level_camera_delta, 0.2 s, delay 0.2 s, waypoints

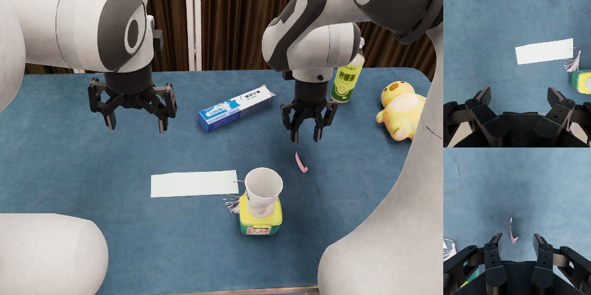R 229 672 620, 5 94 -32, 99 0 16, 47. L -142 497 475, -2 100 0, 100 2 -6, 85. Camera 747, 2 76 65, 100 -3 0

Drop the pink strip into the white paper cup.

R484510510488502498499 L437485501500503497500
